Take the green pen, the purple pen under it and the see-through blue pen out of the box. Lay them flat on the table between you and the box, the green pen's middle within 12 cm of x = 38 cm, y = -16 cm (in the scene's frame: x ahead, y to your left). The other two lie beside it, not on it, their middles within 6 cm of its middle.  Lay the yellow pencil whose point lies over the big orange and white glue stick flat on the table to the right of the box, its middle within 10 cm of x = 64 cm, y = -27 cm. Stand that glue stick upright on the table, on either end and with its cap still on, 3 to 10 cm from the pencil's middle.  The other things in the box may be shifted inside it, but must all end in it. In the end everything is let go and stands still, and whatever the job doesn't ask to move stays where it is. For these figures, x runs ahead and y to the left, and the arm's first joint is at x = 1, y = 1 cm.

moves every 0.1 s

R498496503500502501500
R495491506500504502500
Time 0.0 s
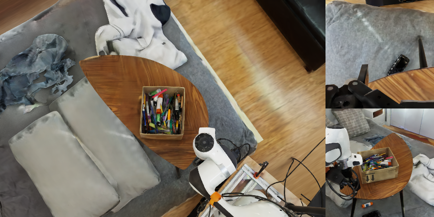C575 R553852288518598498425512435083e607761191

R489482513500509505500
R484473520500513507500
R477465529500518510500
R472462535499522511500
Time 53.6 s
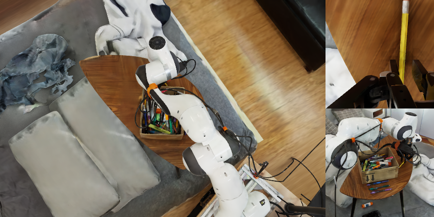C575 R498871391502600498421500438019e546786284

R500507508502501502500
R501507507
R501505505
R501503502
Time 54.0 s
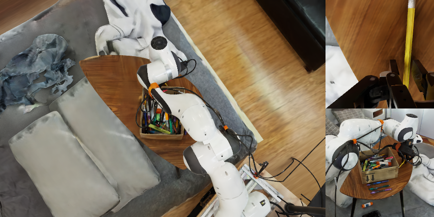C575 R499873393500600499421500439019e547786285

hold
hold
R500498499
R500498499
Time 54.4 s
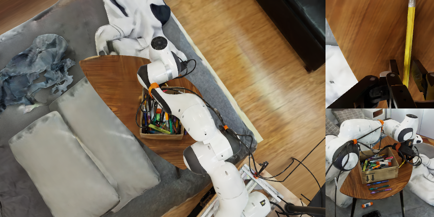C575 R498873393500600499421499439019e547786285

R501498500
R501498500
R501498500
R501498500
R501498500
R501498500
R501498500
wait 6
R500490498
R500480498
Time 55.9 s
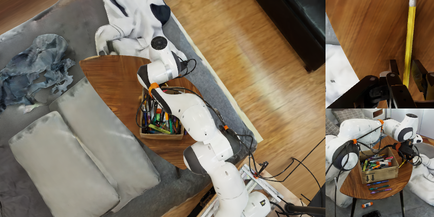C575 R499872393500600500421500439019e547786284

R500465493500502500500
R500454489501505500500
R500442480501509500500
R501434473501512500500
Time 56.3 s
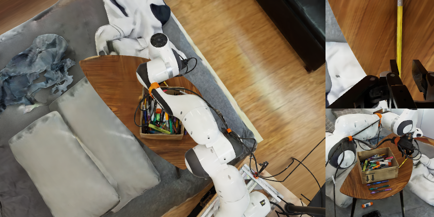C575 R498859392499600502418501443019e549781281

R502433462501515500500
R504435455501517500500
R505452447502520501519
R506468442502522501519
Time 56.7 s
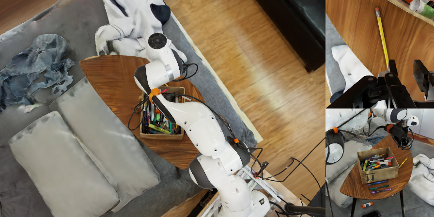C575 R497839382499600506409502459026e551770270

R506488436502524501516
R506502434504525502507
R505512433505526502500
R506517432505526502500
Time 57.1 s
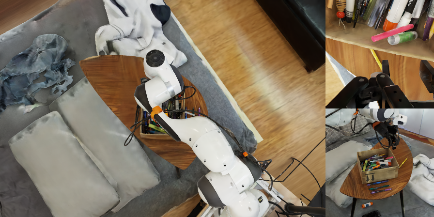C575 R496836368501600508402503480037e556760258

R506526434505524503500
R507534437504522503500
R507544448504517503500
R506550458503512503500
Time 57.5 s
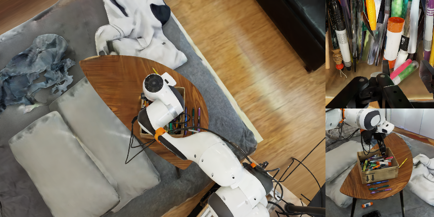C575 R497845350503599512400502505037e563754246

R505542471502508502500
R504532480502505502500
R502517489502503502500
R500507494
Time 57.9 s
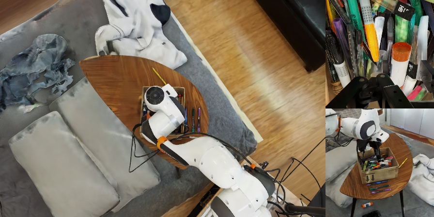C575 R498855344503599513401502510037e564753244

R500501496
R499499497
R499500497
R499500498
